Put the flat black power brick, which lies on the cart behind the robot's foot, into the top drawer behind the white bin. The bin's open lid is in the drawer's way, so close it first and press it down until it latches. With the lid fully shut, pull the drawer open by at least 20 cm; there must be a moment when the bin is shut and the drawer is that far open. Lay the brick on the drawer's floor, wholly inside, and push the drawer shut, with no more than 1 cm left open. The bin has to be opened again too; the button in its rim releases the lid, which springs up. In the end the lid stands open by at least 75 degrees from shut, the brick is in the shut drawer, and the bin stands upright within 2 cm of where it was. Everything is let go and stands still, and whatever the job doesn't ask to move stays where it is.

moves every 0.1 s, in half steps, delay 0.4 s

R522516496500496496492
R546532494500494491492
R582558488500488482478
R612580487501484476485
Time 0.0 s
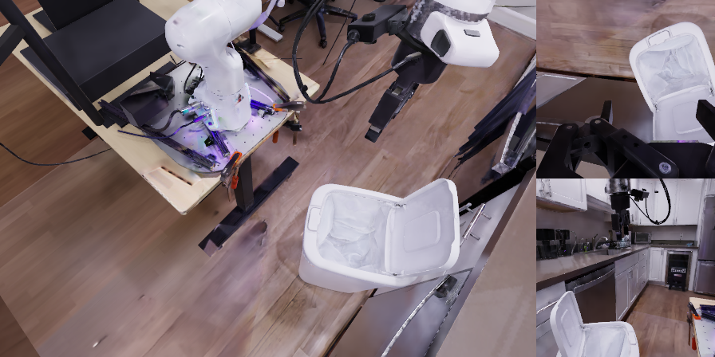C563 R550612333485597479560526576087e465529418

R635598486501482471470
R648606483502480470480
R653610481501478467467
R657610479501478467473
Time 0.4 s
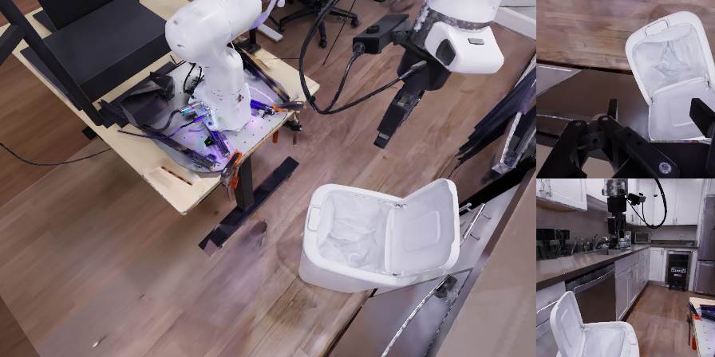C563 R559618331493597477558523578067e469529415

R657608479501478467460
R658606477501478467461
R656602471503478468471
R652600465500478469480
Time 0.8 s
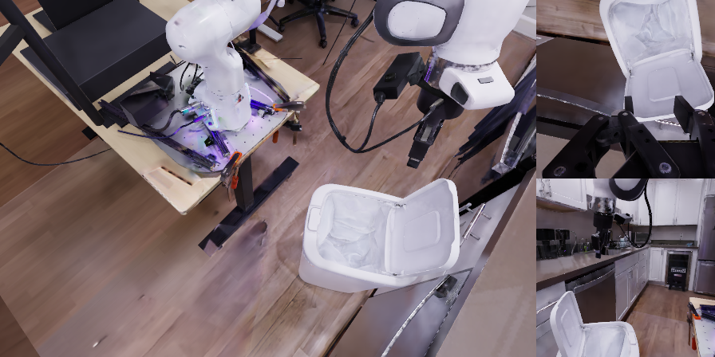C563 R581634328511596476553515583038e480530405

R634596453501480471490
R616592444500480473500
R594580438499484475500
R580570435500486478500
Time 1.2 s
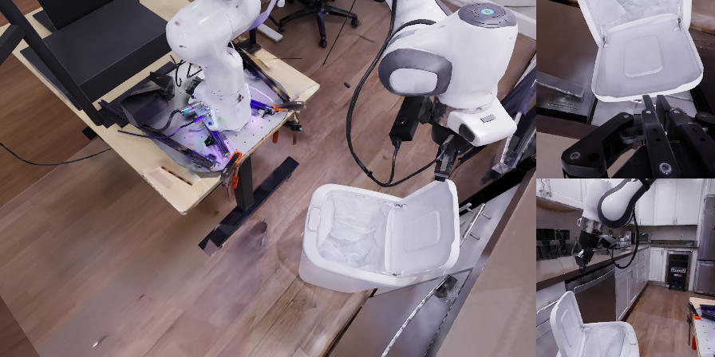C563 R601650326530593478546506589001e494535393

R556542452499490484500
R540518469498494490500
R529500483499496493500
R522490493
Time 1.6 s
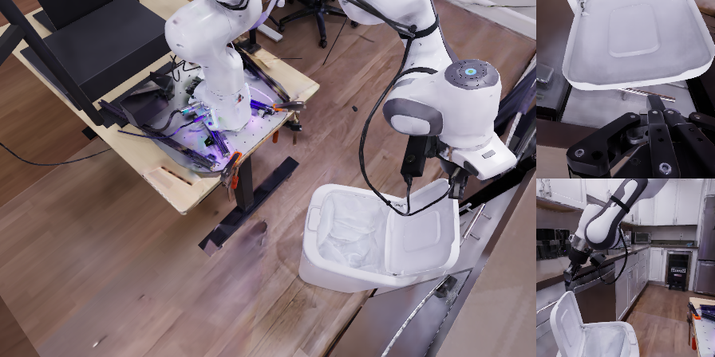C563 R615664320542589481539501592000e505544381

R516488495
R510490494
R508494493
R505498496
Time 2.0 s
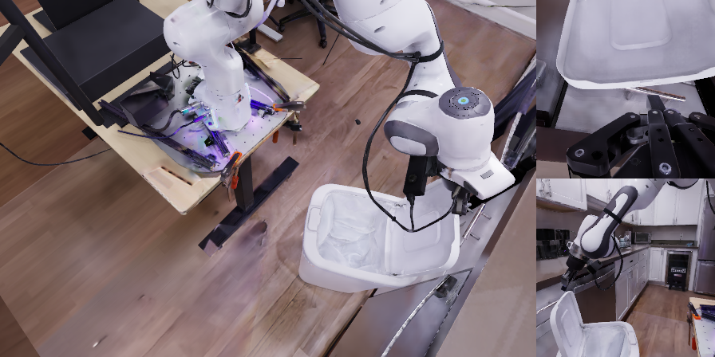C563 R618667316545587482537500593000e508549375

hold
hold
hold
hold
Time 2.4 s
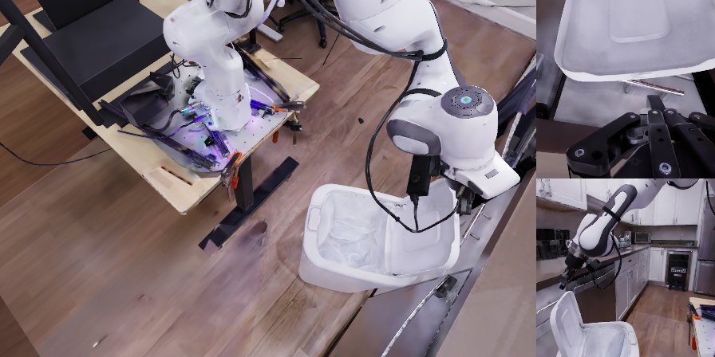C563 R619666316547587482536500593000e508549375

hold
hold
hold
R512520495
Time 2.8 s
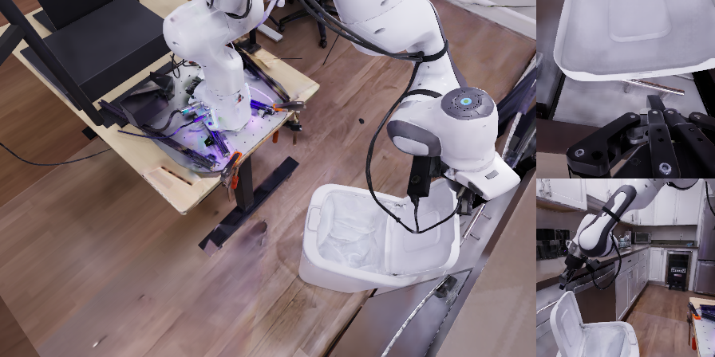C563 R620666316547587482536500593000e509550374

R523540489
R537562485
R546576481
R531576484498502504500
R511568488499500506500
R476546499500500509500
R443532511501500512500
R410534522503500517500
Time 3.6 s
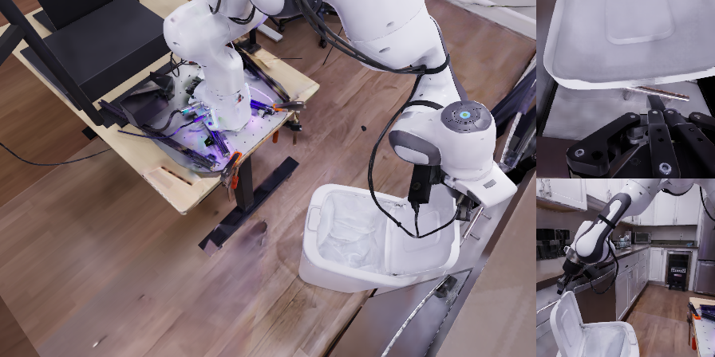C563 R624675314547587483536498593000e512555371

R387532528503500520500
R402518524503498517500
R397510526502498519500
R392508531503498520500
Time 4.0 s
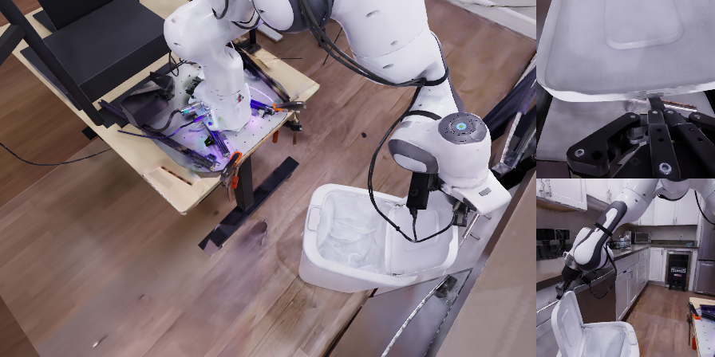C563 R622680314546588484537498593000e514558370

R399506532503498520500
R389512533505498521500
R382520534506498523500
R384522533506498523500
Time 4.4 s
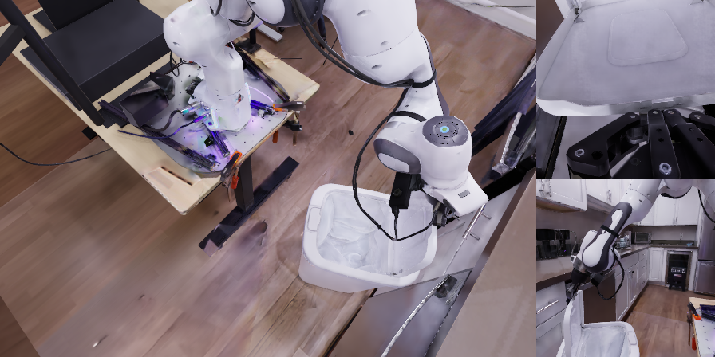C563 R612684316541590485537498593000e511555370

R382530534506498523500
R379536535507498526500
R383536532505496525500
R384542533506496523500
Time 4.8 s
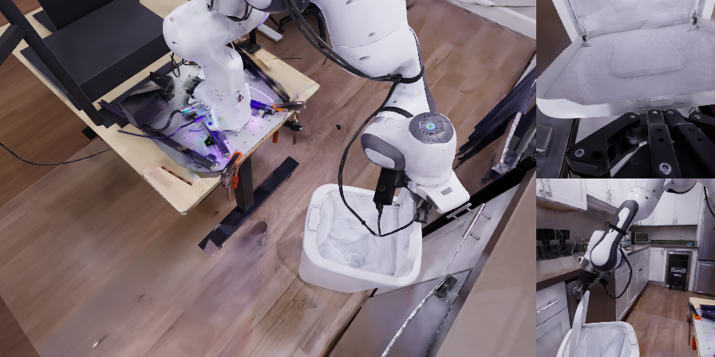C563 R601686319535593487538499593000e508552372

R386542530506498523500
R390540527506498523500
R393544526506498523500
R397550526504498522500
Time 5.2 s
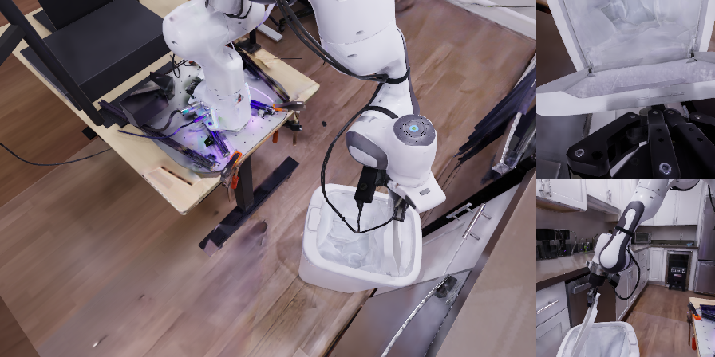C563 R588692323527596490537499593000e506550372

R404552525505498521500
R411562524505498521500
R418570524505498521500
R425572520504498518500
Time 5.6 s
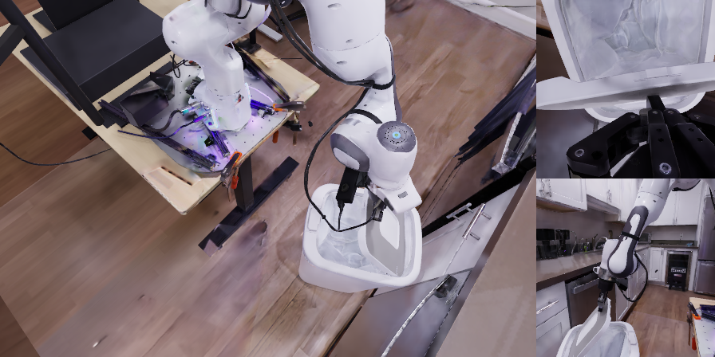C563 R575700325520598493537499593000e506550371

R433578517503498517500
R438582516503498515500
R444582512502498514500
R453586510500498513500
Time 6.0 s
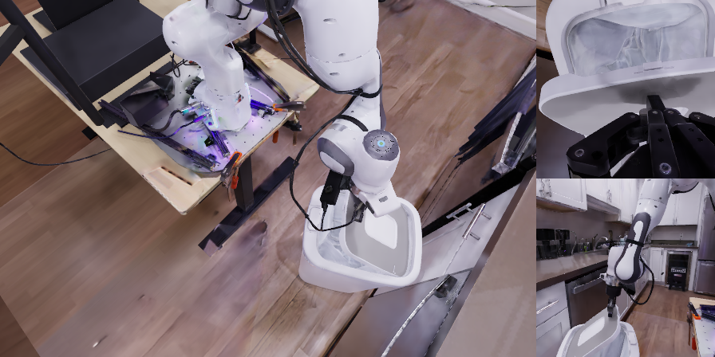C563 R564709328512599497537498593000e507553369

R462586503498498513500
R471576499499498511500
R481566497498500508500
R488556494497500505500
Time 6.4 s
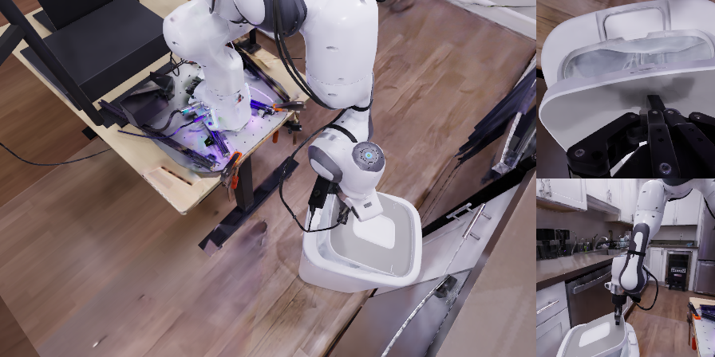C563 R556721331506600500537498593000e511559365

R491546491497500505500
R493534492497500505500
R496528491497500505500
R496524491495500504500
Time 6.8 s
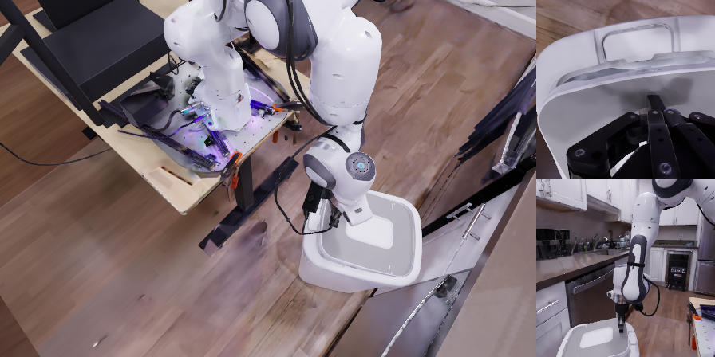C563 R553732332503600501537498593000e515566362

R495522493495500504500
R492522494495500504500
R492522494
R492522494
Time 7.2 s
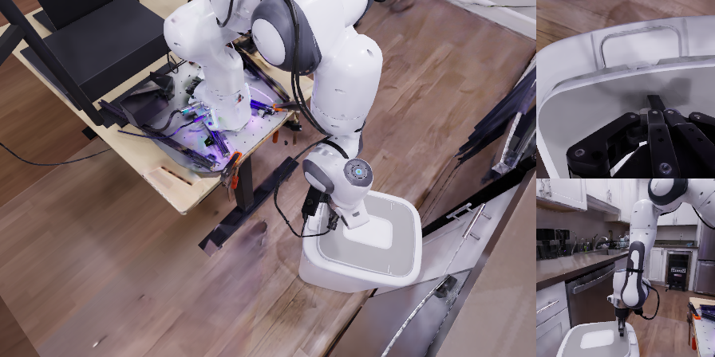C563 R553736332502600502537498593000e517571360

R492516494
R492514494
R492514494
R492514494
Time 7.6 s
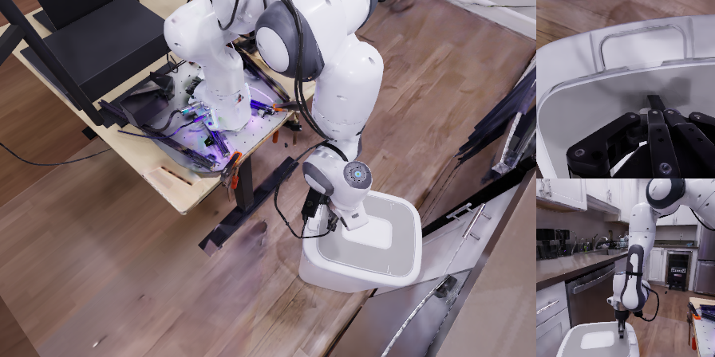C563 R553739332502600502536498593000e518573360

R492514494
R492514494
R492514494
R492514494
R492514494
R492514494
R492514494
R492514494
R492514494
R492514494
R499490488496506503500
R506464483496512498500
R517422475496524494500
R525382472498532490500
R547352479499548484500
R557336493503560481500
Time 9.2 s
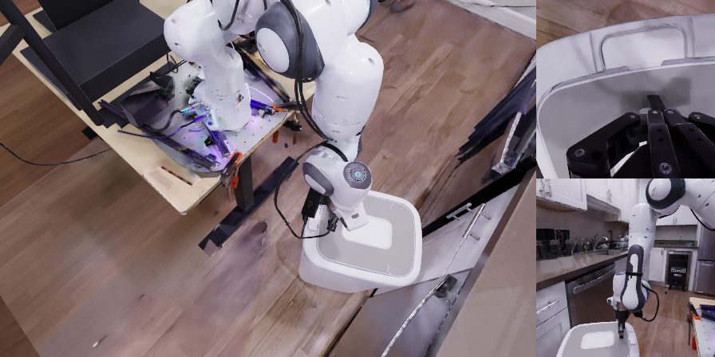C563 R554739331502600501538498593000e517571360

R567348514505568478514
R575366529506570476507
R576386536506572476510
R579398534506574476500
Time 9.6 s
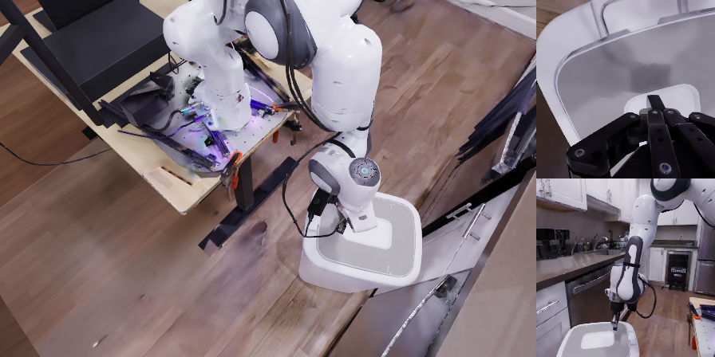C563 R564723325512599497555496584000e513564362

R583404531504574475508
R587406528502576474500
R591404528502576474521
R591404524500576473517
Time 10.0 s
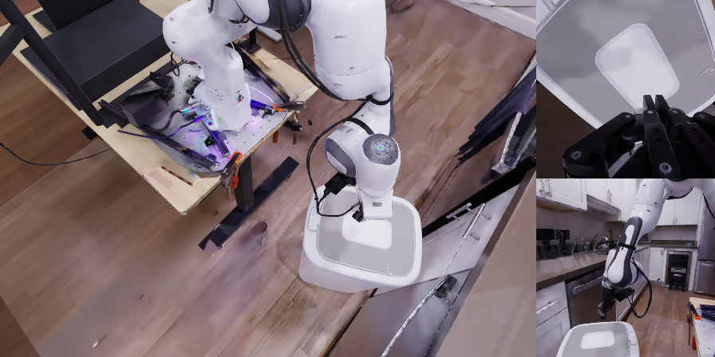C563 R579706327525597493579484559012e510555370

R596400519501576471516
R599400517500576469507
R601400513500576469500
R600404510500574469500
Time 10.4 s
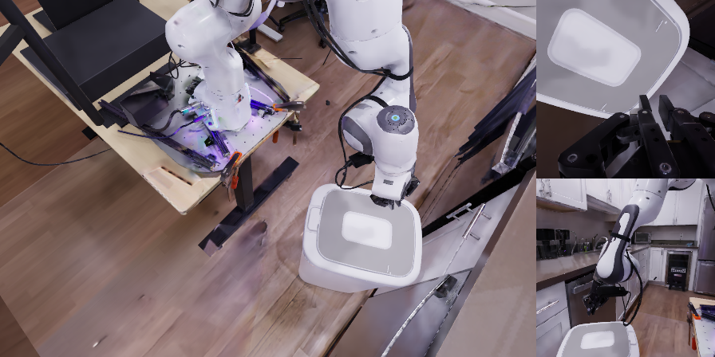C563 R594693330534592482592472527025e514551381

R574430509500554478500
R578448497502554479500
R582462481503562477500
R585486451502566474500
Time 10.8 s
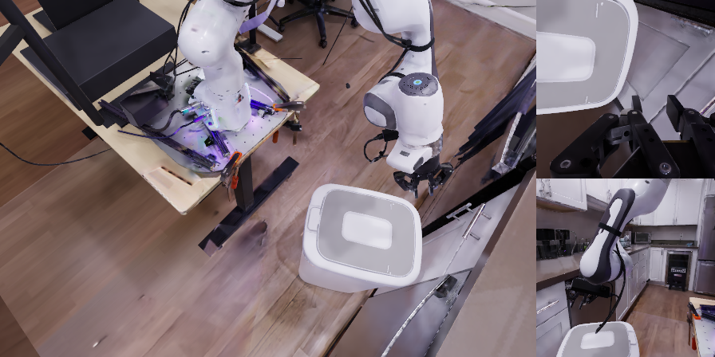C563 R609679333539587468590457493033e521550399

R593508437499566475500
R585528431498558477500
R575538424497552480500
R554528442497534487500
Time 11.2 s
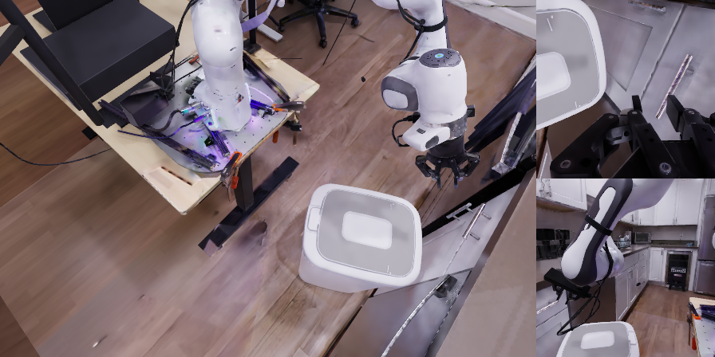C563 R620672333539582459579447468033e528556415

R537514463497522492500
R522498482500512496500
R514488494502508496500
R510482498504506497500
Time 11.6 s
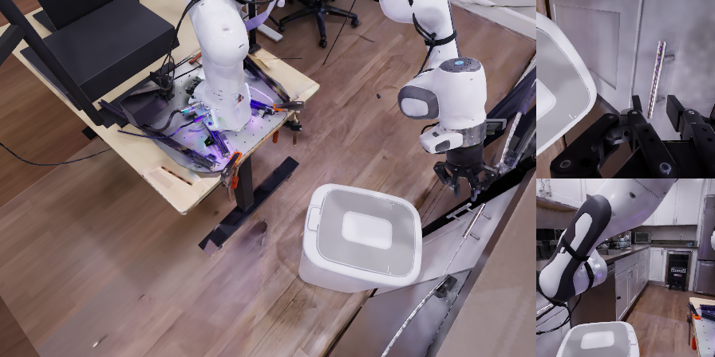C563 R629677324535578449563440451033e538569423

R506482501505506498500
R504486502504504497500
R499494502
R496500503
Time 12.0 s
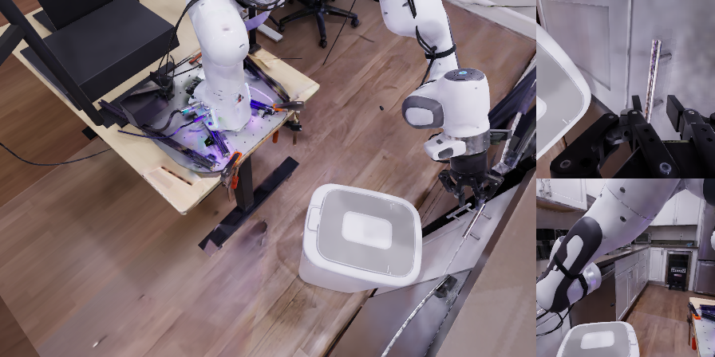C563 R632678322534577446561438450033e541576424

R495502502
R495502502
R495502502
R495502502
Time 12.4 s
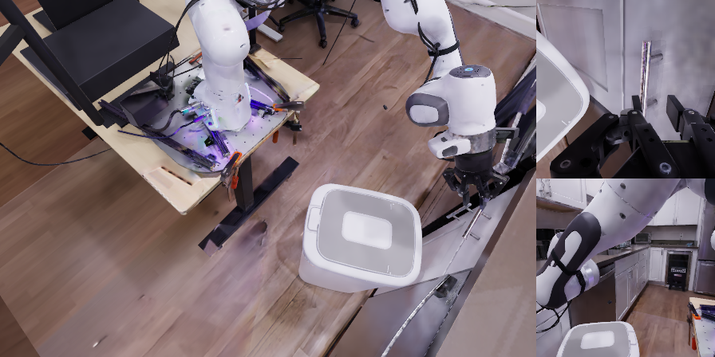C563 R633676321534577447559438448033e541576425

R496502503
hold
hold
hold
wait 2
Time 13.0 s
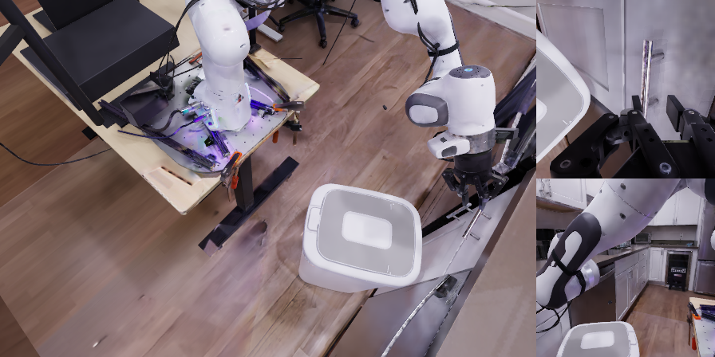C563 R632677321534577447559438448033e541576425

hold
hold
hold
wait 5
R506514488
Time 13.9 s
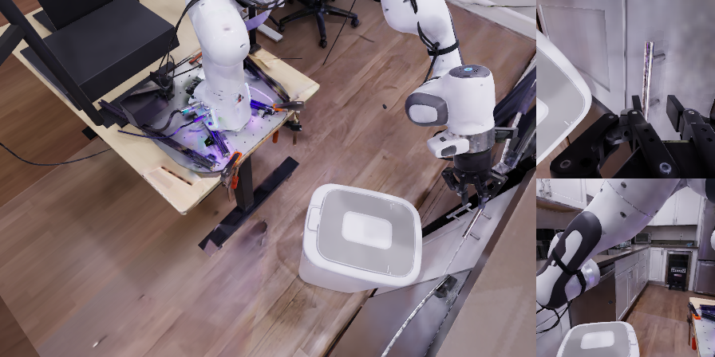C563 R632677322534578447559439448033e541575425

R513528480
R519542467
R529552456
R534556450
R538560447
R534548459
R528534472
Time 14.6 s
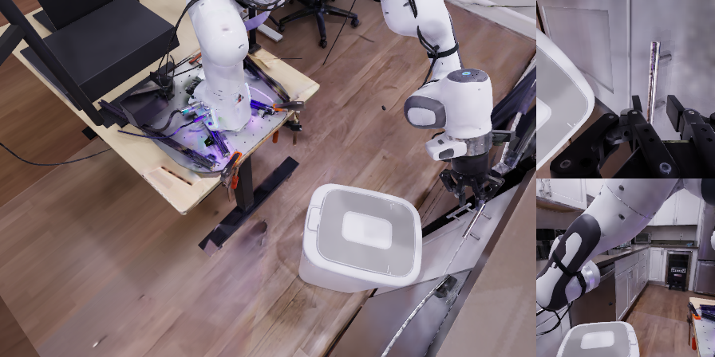C563 R632681321534579448559439446033e542577422

R523522480
R520514488
R517512488
R514512489
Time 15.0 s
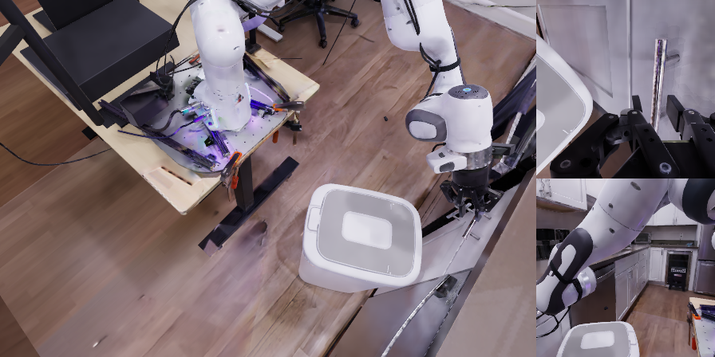C563 R634686316534579448559439446033e544581418

R511512488
R507510490
R505506494
R504502497
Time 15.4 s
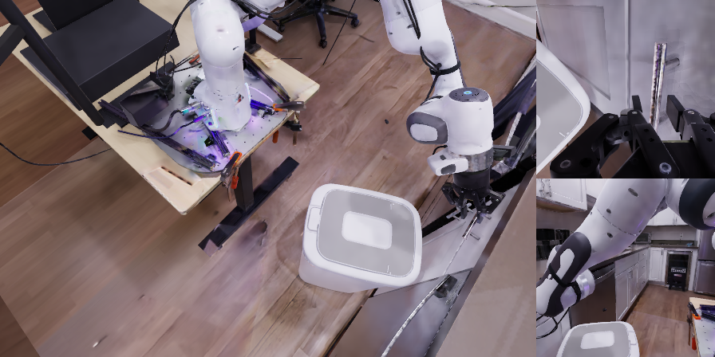C563 R636687316534578448559439447033e545584417

hold
R499496502
R497494501
R496496500
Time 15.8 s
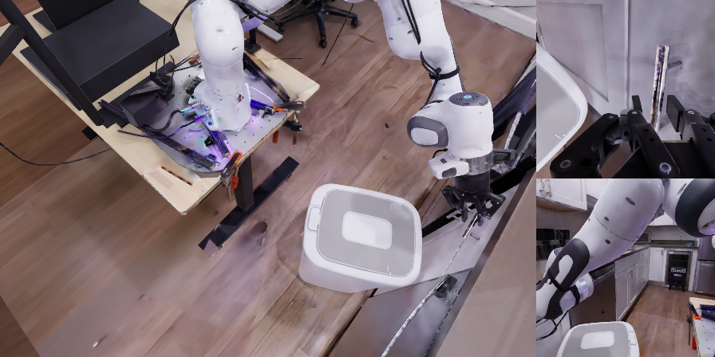C563 R637689314534578447560438449033e546586417

R496496500
R496496500
R496496503
R496498503
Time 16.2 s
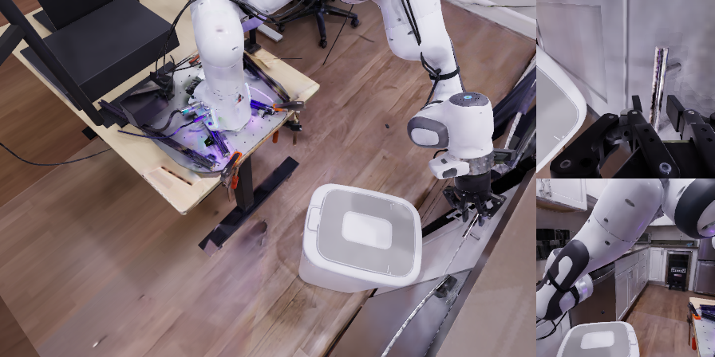C563 R638689314535577447559438448033e546586416

R496498503
R496500503502500501467
R496500503502500501467
R496500503502500501470
R496500503502500501479
R496502503501500503488
R496502503501500503487
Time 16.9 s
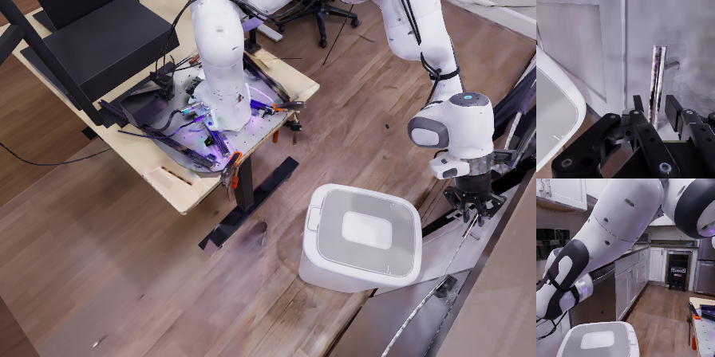C563 R637688314535577447559438448020e546586416

R475502523503500504487
R451502543504500505490
R451502543504500505490
R435502557506500505490
R424502567506500505490
R422502570506500505490
